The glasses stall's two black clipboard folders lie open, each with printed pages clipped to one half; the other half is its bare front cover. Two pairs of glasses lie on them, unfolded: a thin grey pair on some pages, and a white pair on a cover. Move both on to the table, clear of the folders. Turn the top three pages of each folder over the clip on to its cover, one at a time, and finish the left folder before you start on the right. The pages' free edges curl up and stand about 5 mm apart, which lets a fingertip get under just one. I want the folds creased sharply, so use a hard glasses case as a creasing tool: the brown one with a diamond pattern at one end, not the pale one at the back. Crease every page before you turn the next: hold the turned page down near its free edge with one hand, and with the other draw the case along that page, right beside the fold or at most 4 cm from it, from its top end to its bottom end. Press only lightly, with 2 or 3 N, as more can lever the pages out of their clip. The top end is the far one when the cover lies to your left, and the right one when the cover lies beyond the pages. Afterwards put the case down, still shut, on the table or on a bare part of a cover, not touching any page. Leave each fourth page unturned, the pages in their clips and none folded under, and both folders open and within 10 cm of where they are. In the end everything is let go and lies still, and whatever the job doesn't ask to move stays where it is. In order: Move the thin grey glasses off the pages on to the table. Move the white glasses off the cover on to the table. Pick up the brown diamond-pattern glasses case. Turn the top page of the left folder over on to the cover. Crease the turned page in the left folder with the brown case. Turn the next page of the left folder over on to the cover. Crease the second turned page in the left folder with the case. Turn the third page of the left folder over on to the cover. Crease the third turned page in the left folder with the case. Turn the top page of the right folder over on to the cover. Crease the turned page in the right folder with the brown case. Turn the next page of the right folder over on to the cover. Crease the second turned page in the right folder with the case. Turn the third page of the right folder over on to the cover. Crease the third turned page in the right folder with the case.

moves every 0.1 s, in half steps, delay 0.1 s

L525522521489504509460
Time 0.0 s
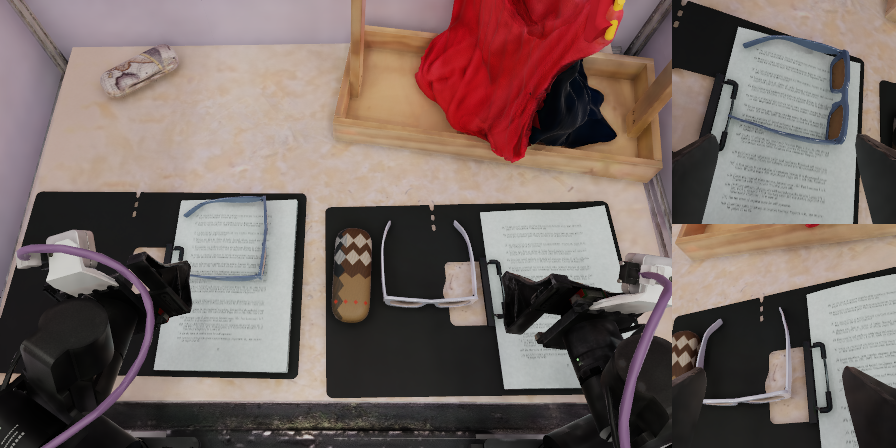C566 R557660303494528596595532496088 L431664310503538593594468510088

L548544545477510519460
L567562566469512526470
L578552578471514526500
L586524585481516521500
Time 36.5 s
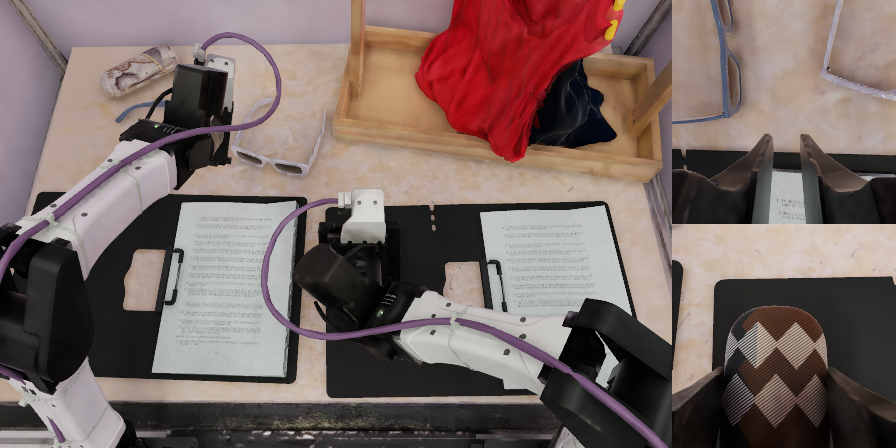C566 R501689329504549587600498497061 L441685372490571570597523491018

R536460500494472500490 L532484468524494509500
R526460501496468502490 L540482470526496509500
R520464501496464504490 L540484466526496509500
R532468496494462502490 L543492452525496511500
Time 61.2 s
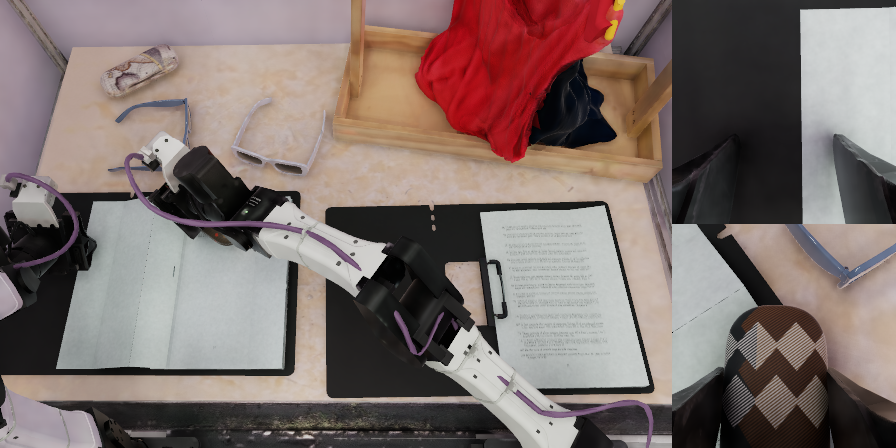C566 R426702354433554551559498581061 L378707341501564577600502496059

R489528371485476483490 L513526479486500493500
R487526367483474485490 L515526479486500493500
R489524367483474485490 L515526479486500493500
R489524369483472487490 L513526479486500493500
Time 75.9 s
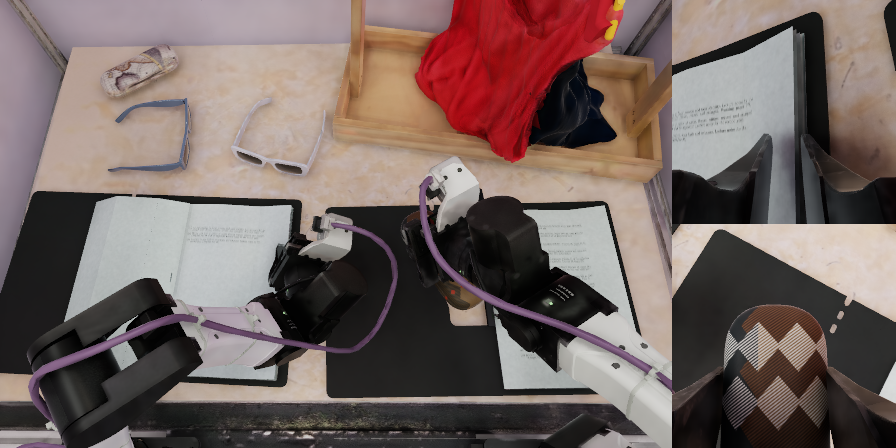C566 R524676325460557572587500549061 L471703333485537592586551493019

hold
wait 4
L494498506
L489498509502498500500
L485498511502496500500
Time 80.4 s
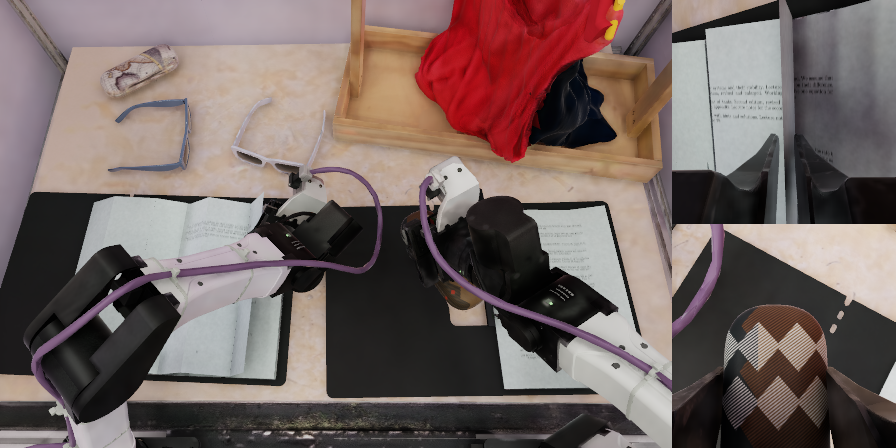C566 R524676325460557572587500549061 L455700337458558569577564493011

L454398504
L440396505502504494500
L430406502498504494500
L420430498496508492500
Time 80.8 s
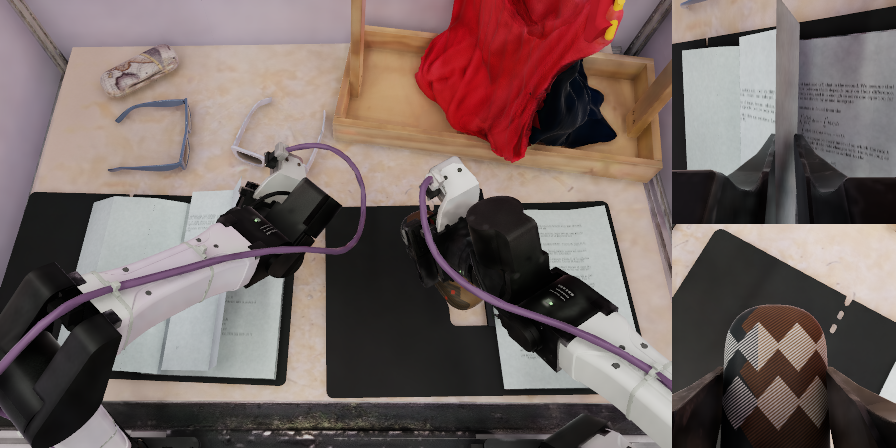C566 R524676325460557572587500549061 L449686339458557571579561498010

L414458491492510492500
L437488487490512495500
L442500495494514492500
L442506501497516488500
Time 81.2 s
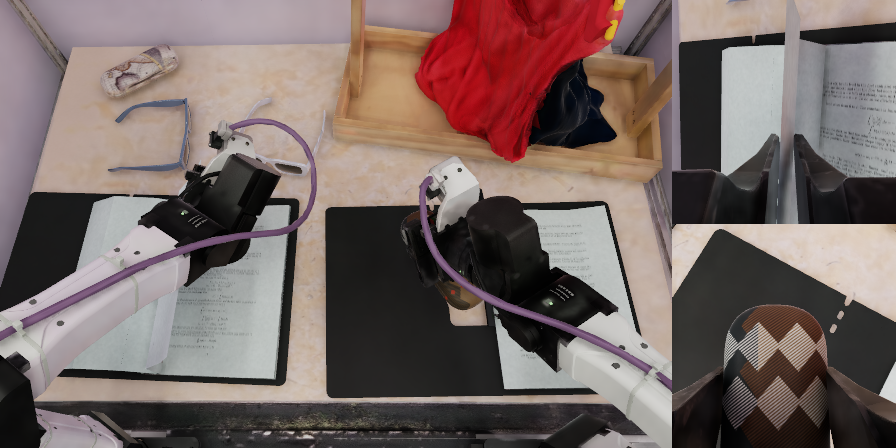C566 R524676325460557572587500549061 L435677339459558570581558500010

L450510501499514488500
L450504507503514486500
L461506510505516484500
L460514508503516484500
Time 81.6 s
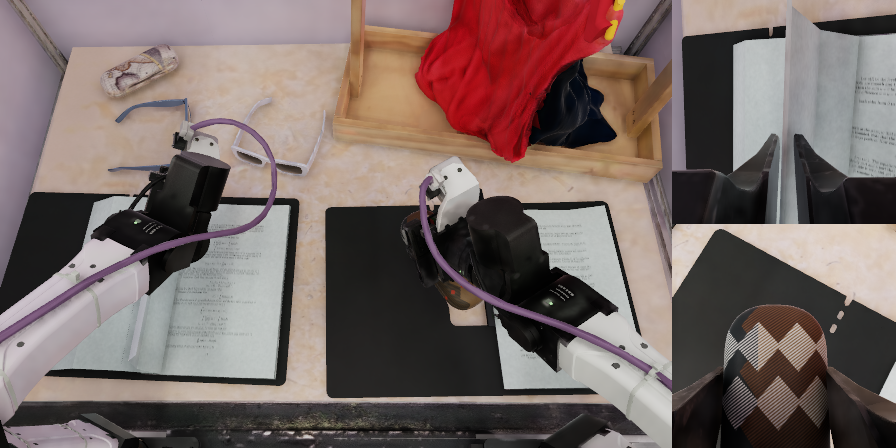C566 R524676325460557572587500549061 L424678338461561569584554499010

L476508507503516488500
L489506509505516488500
L497508512505516488500
L490512507503514488500
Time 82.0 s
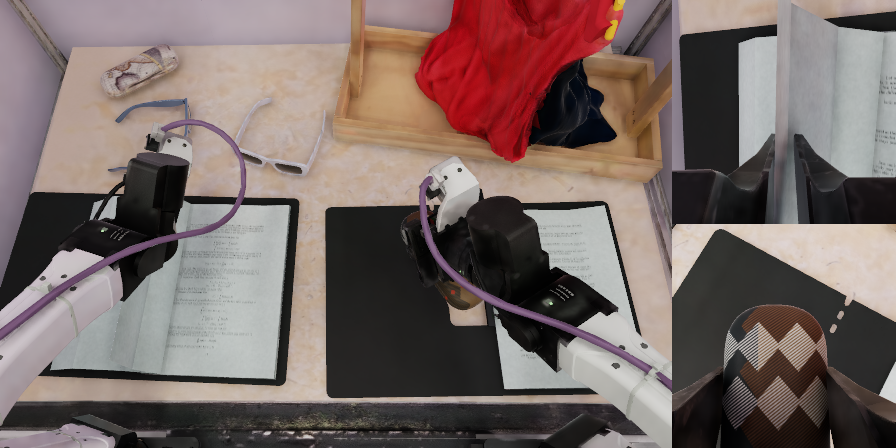C566 R524676325460557572587500549061 L417679339465563569586550497010

L488512507503512488500
L494508506505512490500
L498506506507514490500
L500504506506512492500
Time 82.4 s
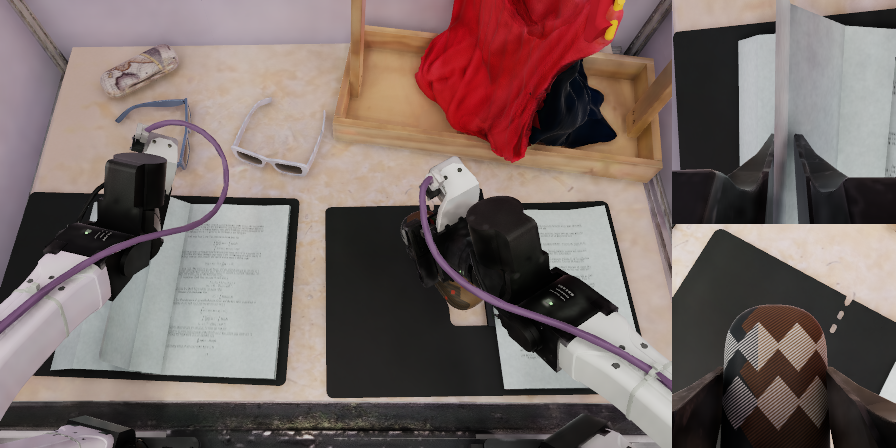C566 R524676325460557572587500549061 L413681339467565568588547497010

L498504506506512492500
L500502508506512492500
L504502506506512494500
L508500504506512494500
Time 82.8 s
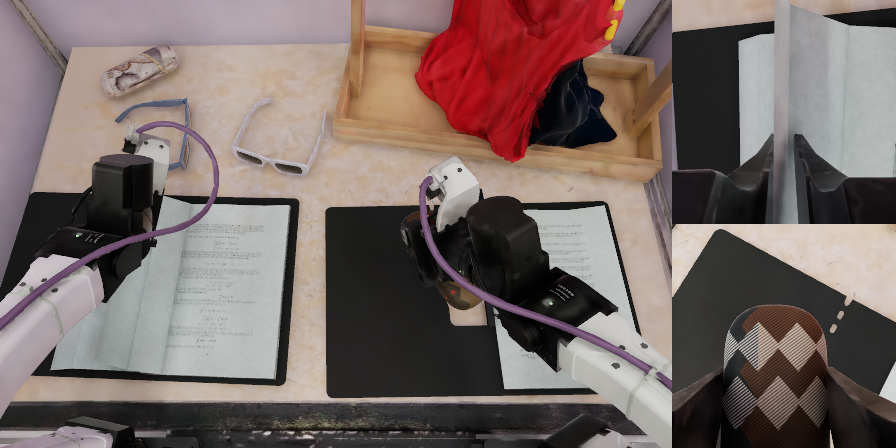C566 R524676325460557572587500549061 L411682339469566569589545496010

L512498505506510496500
L512498505506510496500
L512498505506510496500
L512498505506510496500
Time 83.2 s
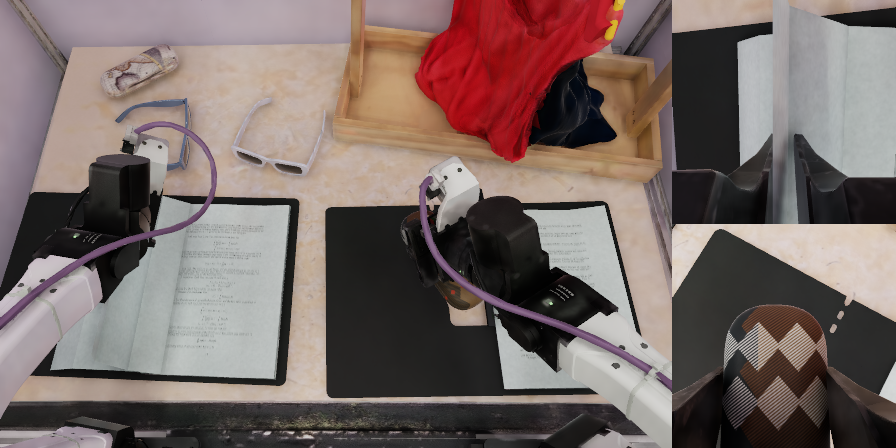C566 R524676325460557572587500549061 L411682339470566569589545495010

L510498503506508496500
L506498502504506498500
L504498504
hold
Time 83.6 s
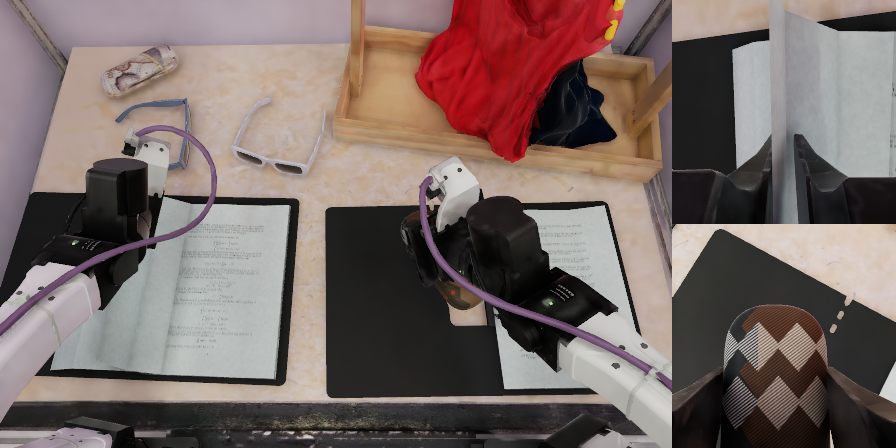C566 R524676325460557572587500549061 L412682340474565572590544493010

hold
hold
hold
hold
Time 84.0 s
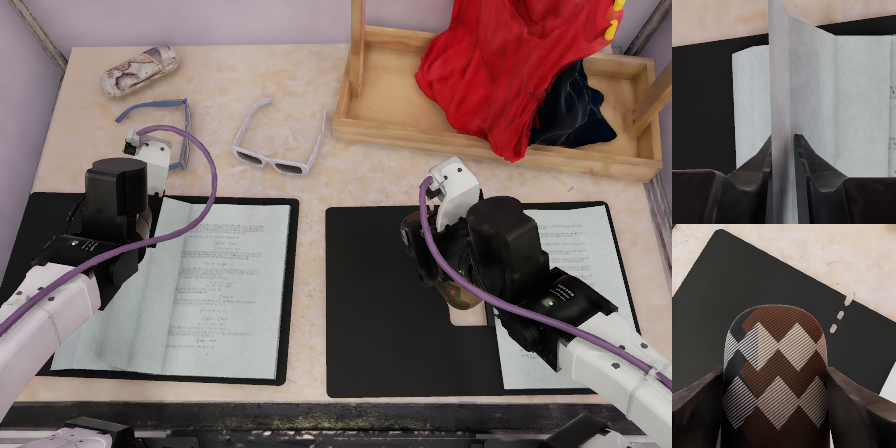C566 R524676325460557572587500549061 L412682340475564572590543493010

hold
hold
R470504508500496500490 L484506497498498492540
R441506517500492500490 L468508498499498484540
R415506526500488500490 L456512498499498478539
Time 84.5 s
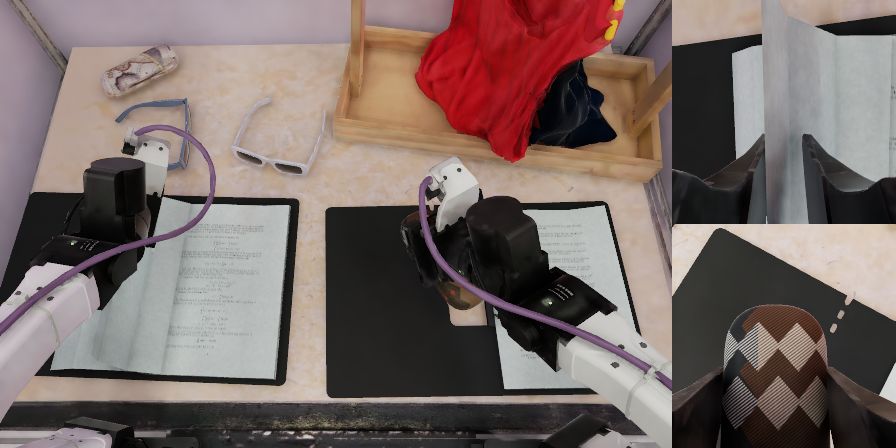C566 R523677325460559571587500549061 L411682340475565572590542494035

R420488528506490504490 L472508499501502480512
R414466538512492509490 L482504501503508478507
R412460543515494511490 L484502503505510476500
R397466547513492511490 L472504503505508474500
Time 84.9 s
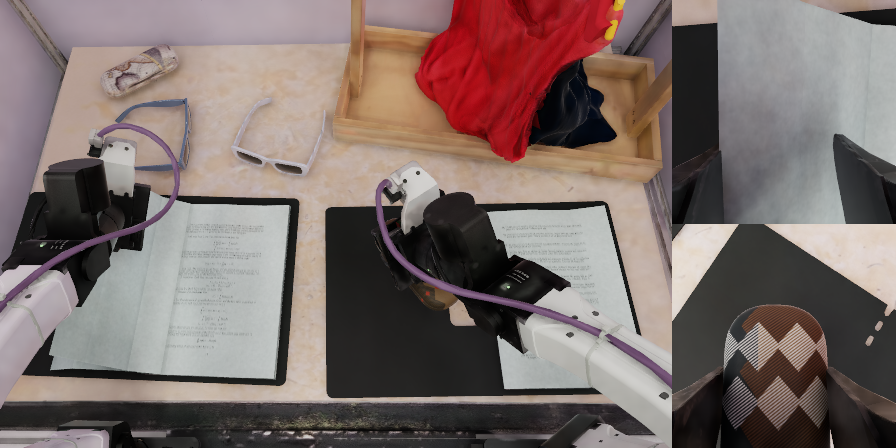C566 R513682326457563565584500555061 L403684339478568570594533497060

R414472538512494509490 L480502503505508478500
R416474536512494509490 L486508503505510476500
R412470537512494509490 L486514505505512474500
R396470543511492511490 L476522503505512472500
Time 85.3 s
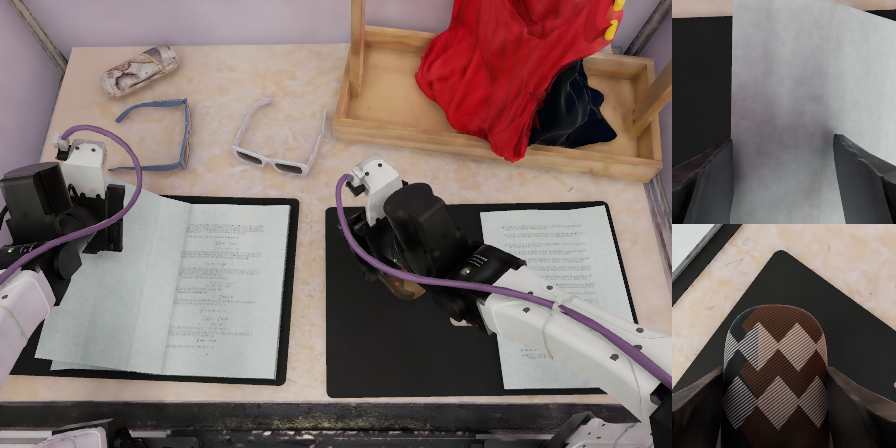C566 R501683330454562563580500559061 L396685339486569571598521498060

R410472535511492511490 L484522503503510478500
R412474531509492511490 L488530503503512478500
R410474531510492509490 L490534505503514476500
R394472536509490511490 L478538503503512474500
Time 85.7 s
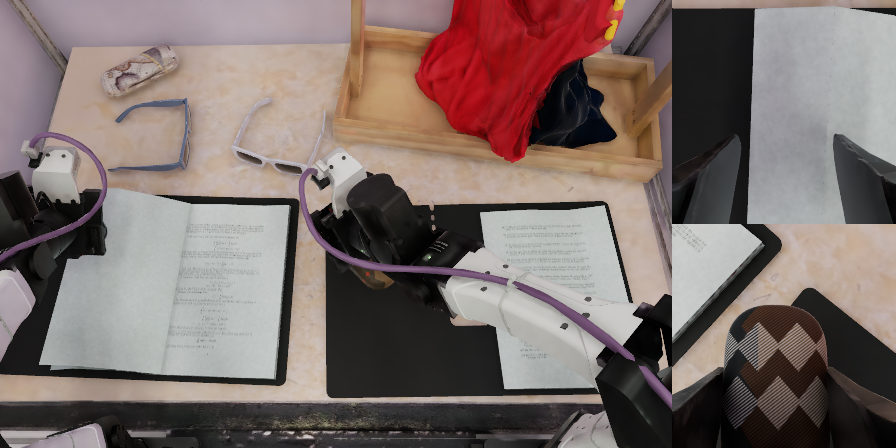C566 R491684333450561561578500563061 L391688338492569572599512499060

R408476529510492509490 L484532503503510480500
R413480525508492508490 L490532505505512484500
R411480525508490508490 L491530510505514488500
R396478533508488508490 L481538509505512488500
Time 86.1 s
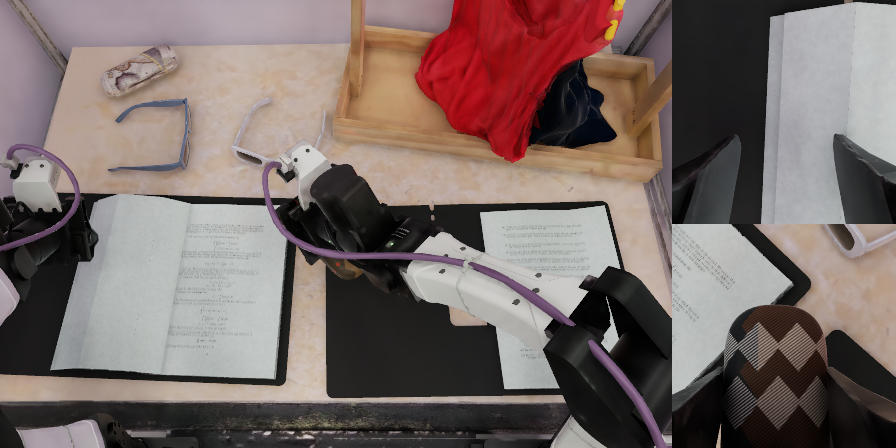C566 R479685337447560560575500566061 L385694338498569572600504499060

R411480523508490506490 L486532505502510492500
R411484517506488506490 L494532508504510494500
R411486515504486504490 L501532510506510496500
R397488521504484504490 L500542508506508496500
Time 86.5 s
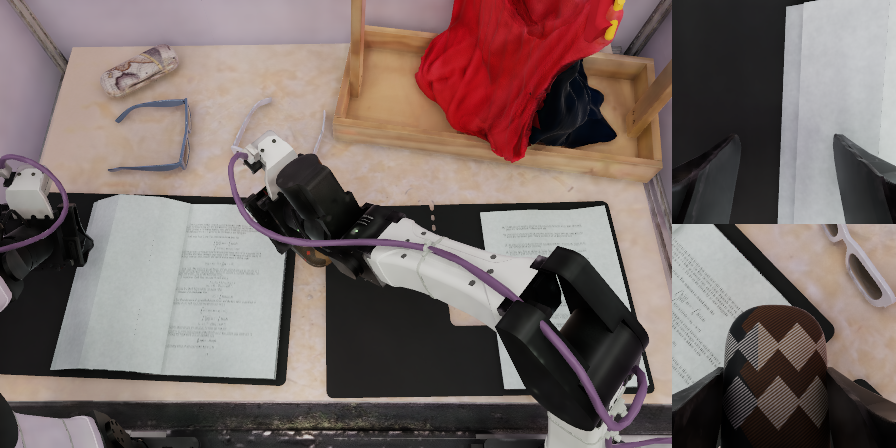C566 R467685342444558559572500569061 L381699338501569572600501498060

R415490514504486502490 L500538504502506496500
R416498506502484500490 L502536504504506496500
R414500503502484500490 L508538502502508496500
R399494511502482500490 L508544502504508496500
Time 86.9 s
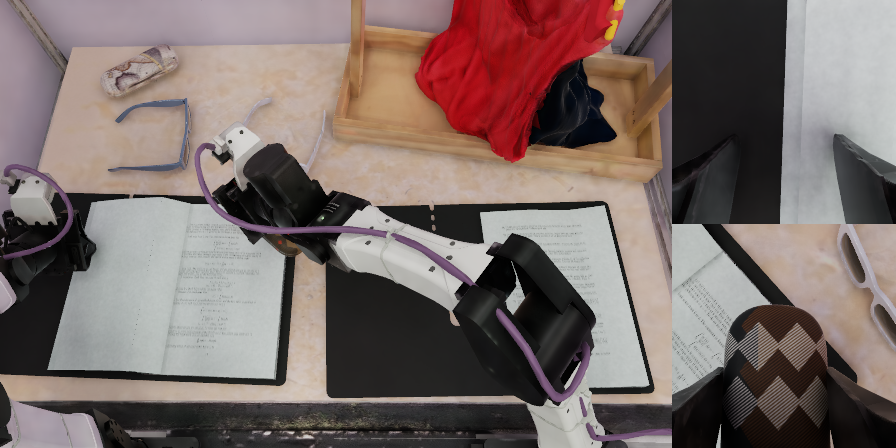C566 R456686346441557557570501572061 L380705338502569572600500497060

R416494504502484500490 L508538500502506496500
R418500500502482498490 L510530497
R418504502500482498490 L513530487494504496500
R403504509502480498490 L515532483490504495500
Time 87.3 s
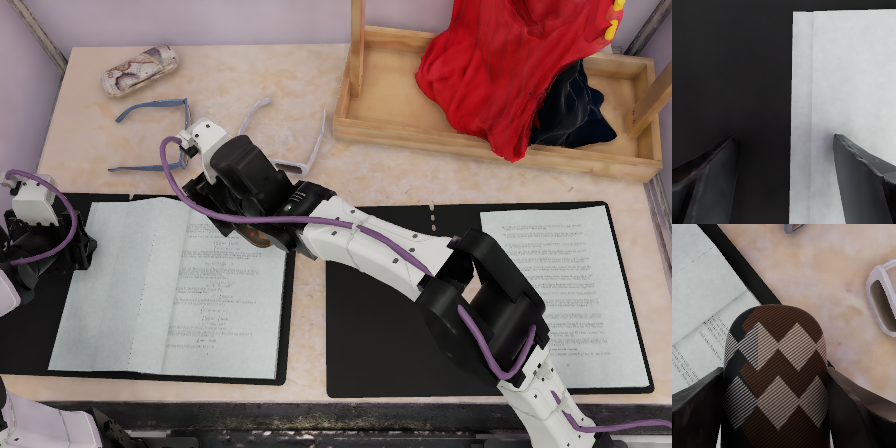C566 R444687350438556555566501575061 L379706340503565576600501496060

R424504500500484498490 L515530481488502495500
R444524491498486494490 L517532481488502493500
R461534486496488492490 L515530479488502493500
R460532494498488494490 L515530479488502493500
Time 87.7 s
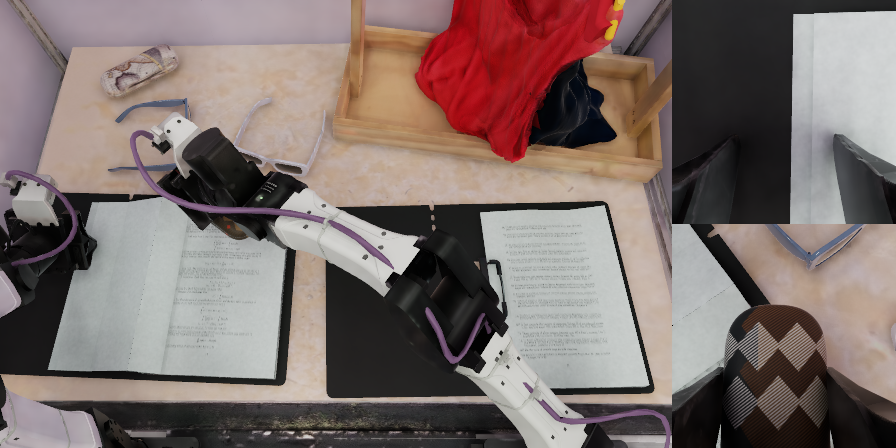C566 R434690353436556552563501578061 L379706341503564577600501495060

R464524494498490496490 L515530479488502493500
R471522488498490496490 L515530479488502493500
R475514487500492498490 L515530479488502495500
R477506489500492498490 L515530479488502495500
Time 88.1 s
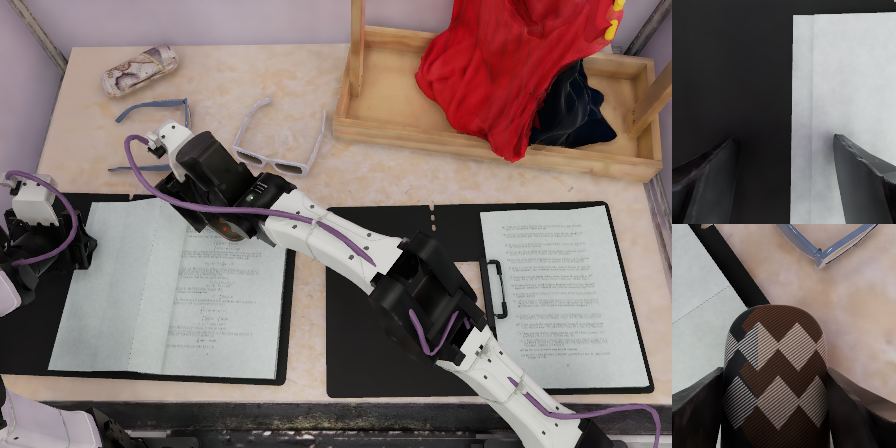C566 R432697355437559550562501578061 L379706341503564577600501495060

R475502489502492500490 L515530479488502495500
R474502491502492500490 L515530479486502495500
R477506489502492500490 L515530479486502493500
R477506489502492500490 L515530479486502493500
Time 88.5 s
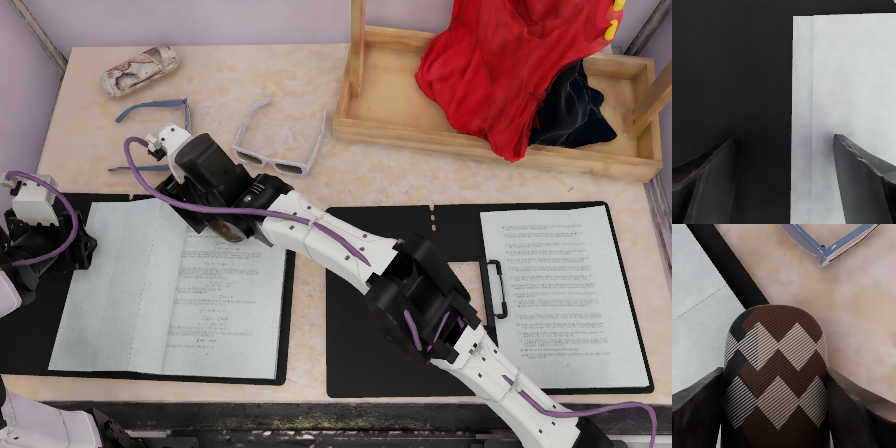C566 R431699355437560549562501578061 L379706341503564577600501495060

R479502489502492498490 L515530479486502495500
R479496487502492500490 L515530479486502495500
R479488487502492500490 L515530479486502495500
R481486485502492500490 L515530479486502493500
